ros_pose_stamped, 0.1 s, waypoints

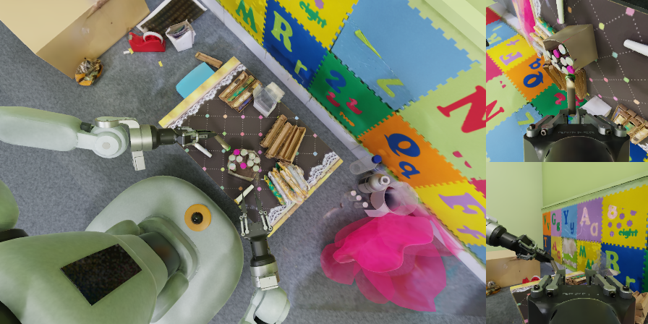R 366 -85 199, 58 82 -4, 82 -58 0, 32. L 430 129 163, 74 -53 -42, 7 68 -73, 15. Camera 324 -96 977, 13 11 -99, 68 -73 0
right_pose: {position: {x: 0.3655, y: -0.0851, z: 0.1992}, orientation: {x: -0.642, y: -0.330, z: -0.614, w: 0.319}}
right_gripper: {position: 0.0320}
left_pose: {position: {x: 0.4299, y: 0.1293, z: 0.1626}, orientation: {x: -0.133, y: 0.832, z: -0.378, w: 0.383}}
left_gripper: {position: 0.0149}

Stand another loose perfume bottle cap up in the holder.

right_pose: {position: {x: 0.3765, y: -0.0749, z: 0.1992}, orientation: {x: -0.588, y: -0.437, z: -0.622, w: 0.276}}
right_gripper: {position: 0.0318}
left_pose: {position: {x: 0.4222, y: 0.1083, z: 0.1826}, orientation: {x: -0.215, y: 0.780, z: -0.458, w: 0.369}}
left_gripper: {position: 0.0000}
